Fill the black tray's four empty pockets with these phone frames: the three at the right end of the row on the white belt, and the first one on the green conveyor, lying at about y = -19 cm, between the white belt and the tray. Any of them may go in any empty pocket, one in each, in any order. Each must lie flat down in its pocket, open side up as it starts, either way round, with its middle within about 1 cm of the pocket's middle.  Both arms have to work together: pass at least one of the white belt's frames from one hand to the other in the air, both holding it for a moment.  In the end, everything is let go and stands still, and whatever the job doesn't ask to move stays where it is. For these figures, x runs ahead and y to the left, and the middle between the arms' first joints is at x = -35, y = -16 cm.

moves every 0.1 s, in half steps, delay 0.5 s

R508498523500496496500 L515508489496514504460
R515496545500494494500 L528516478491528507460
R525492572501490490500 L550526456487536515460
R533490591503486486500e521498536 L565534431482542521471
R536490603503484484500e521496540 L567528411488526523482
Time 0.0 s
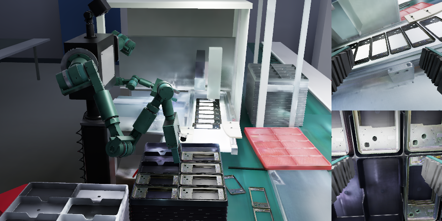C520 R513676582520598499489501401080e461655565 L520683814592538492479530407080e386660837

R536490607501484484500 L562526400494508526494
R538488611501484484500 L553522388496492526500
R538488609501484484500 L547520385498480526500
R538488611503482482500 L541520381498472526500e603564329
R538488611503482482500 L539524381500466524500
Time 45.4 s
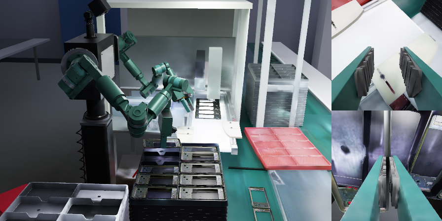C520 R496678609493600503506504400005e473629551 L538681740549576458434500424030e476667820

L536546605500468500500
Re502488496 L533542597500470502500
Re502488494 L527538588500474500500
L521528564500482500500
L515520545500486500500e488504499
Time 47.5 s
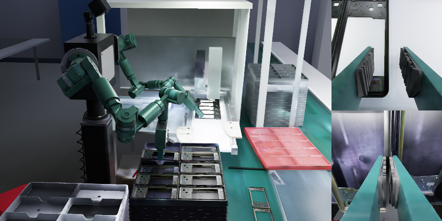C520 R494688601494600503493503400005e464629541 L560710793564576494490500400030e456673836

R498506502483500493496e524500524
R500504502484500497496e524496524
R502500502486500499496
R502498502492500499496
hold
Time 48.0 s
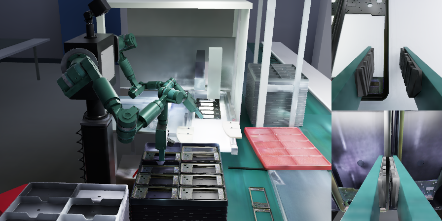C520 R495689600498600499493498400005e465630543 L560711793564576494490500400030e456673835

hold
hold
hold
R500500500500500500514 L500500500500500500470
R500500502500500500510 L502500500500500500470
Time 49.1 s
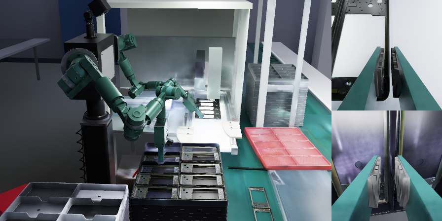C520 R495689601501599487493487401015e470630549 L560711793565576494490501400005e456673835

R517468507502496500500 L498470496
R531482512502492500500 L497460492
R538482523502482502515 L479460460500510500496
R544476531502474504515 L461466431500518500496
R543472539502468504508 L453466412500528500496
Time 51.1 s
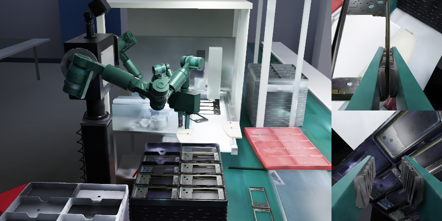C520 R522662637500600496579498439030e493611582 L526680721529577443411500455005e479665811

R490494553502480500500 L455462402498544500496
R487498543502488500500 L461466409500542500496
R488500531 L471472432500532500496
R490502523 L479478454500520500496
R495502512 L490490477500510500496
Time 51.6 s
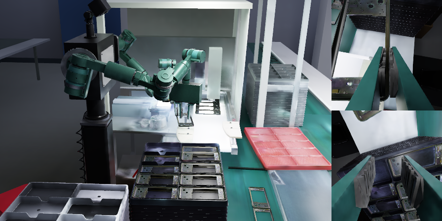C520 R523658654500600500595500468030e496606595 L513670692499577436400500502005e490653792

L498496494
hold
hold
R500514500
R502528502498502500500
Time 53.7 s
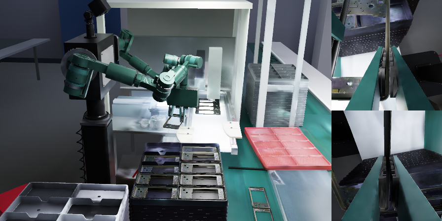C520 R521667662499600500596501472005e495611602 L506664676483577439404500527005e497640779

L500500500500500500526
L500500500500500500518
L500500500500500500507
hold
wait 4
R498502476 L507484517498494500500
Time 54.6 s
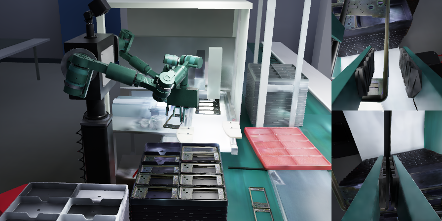C520 R521667662499600500596501471005e495612599 L505664676483577439404500527030e497641781

R494506453 L513466535498486500500
R481510434500526502496 L531476569496468500500
R472512426500548502496 L543488598494452498500
R467512433500552502496 L546506612496444498500
R462512447500556504496 L547514614494442500500
R461512457500556504496 L546520608494444500500
R461512459500554504496 L541522599496448498500
R461514463500554504496 L529518572496464498500
R463514465500556504496 L520514552496474500500
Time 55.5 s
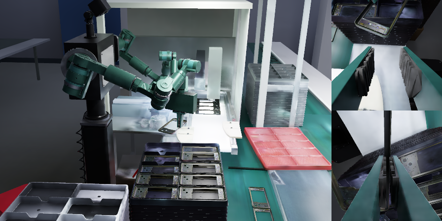C520 R516669648499600500586501449005e493616588 L512659693502574433400501498030e496648793

R463516465500556504496 L508506525498486502500
R463520465500554504496 L502502506e491508491
R465524461498552506496 Le493506489
R467526459498552506496
R477526464498534504496
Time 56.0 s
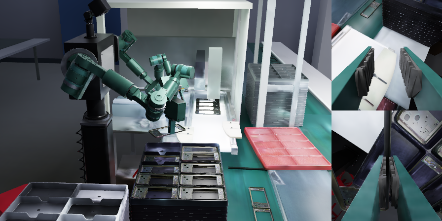C520 R506672637495600502547504412005e488623576 L522663717532571437411501455030e487660809

R486526469500516502496
R493514483500508500496
R496504494
hold
hold
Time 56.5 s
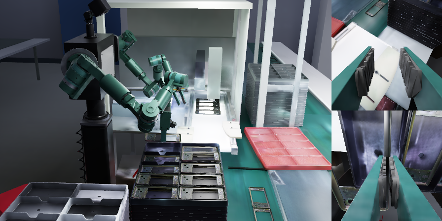C520 R496678627492600503498503400005e481630566 L523663719535571438413500451030e484662810

hold
R502516506498500502496
R499534508496498502496
R500532506
R500524502
R504514500
R508508499
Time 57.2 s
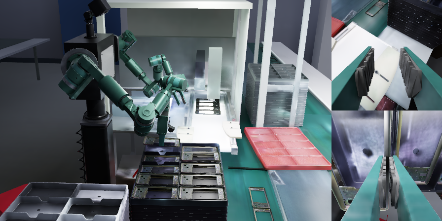C520 R495681624492600503493503400005e478632562 L523663719535571438413500451030e484662810

R510504499
R510502499
R504504500496500496496 Le493506489
R500508500493500489496 Le491506489
R498506502489500491496
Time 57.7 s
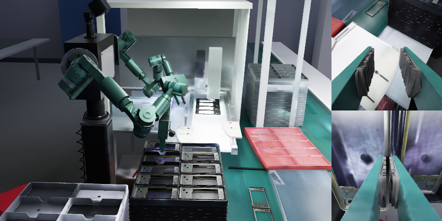C520 R496688625492600502494501400005e477635564 L523663719535571438413500451030e484662810

R498504502485500493496
R500502502484498497496
R500502502486500501496
R500500502494500500496
hold
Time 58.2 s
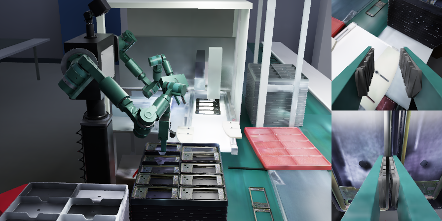C520 R497689625496600498493498400005e478635565 L523663719535571438413500451030e483663809

hold
hold
hold
R500500502500500500514
R502500502500500500510
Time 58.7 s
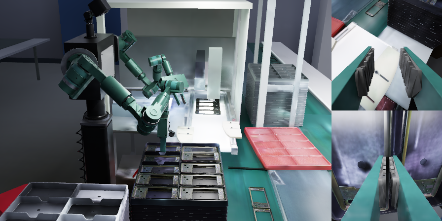C520 R497690625498599488494488401005e480635572 L523663719535571438413500451030e483663809

R502498502
R500498504
R500490502
R500482500
R500470500
R502460502
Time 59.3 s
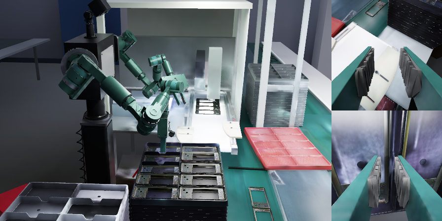C520 R497689625498599488494488401016e481635572 L523663719535571438413500451030e483663809

R516440499500500494540
R531424494503500490540 Le493506489
R545420489508498479540 Le491506489
R555422486513498467540
R549440486512498469533
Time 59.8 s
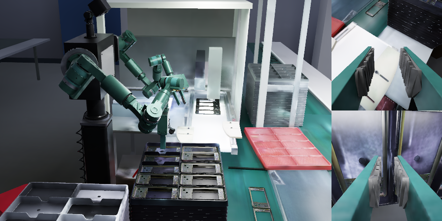C520 R497685625498599487494487401015e482633572 L523663719535571438413500451030e483663808

R541458487510498473522
R523478492505500486510
R506494498
R500500500
hold
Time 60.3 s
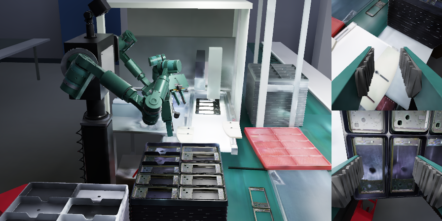C520 R508664623519598495493497400070e485623568 L523663719535571438413500451030e482663807

hold
hold
hold
hold
hold
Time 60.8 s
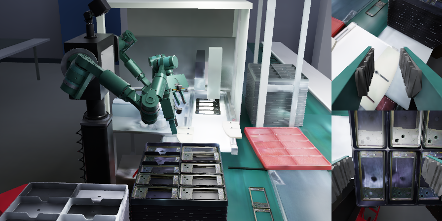C520 R511661622525597497494499400080e485621564 L523663719535571438413500451030e482664807

hold
hold
hold
hold
hold
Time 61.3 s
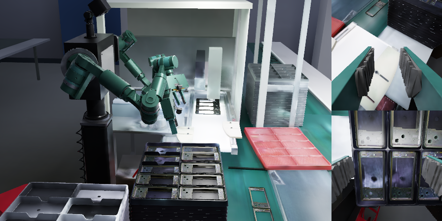C520 R511661622525597497494499400080e485621564 L523663719535571438413500451030e482664807

hold
hold
hold
hold
hold
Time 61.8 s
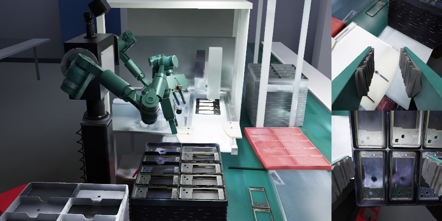C520 R511661622525597497494499400080e485621564 L523663719535571438413500451030e482664807

done
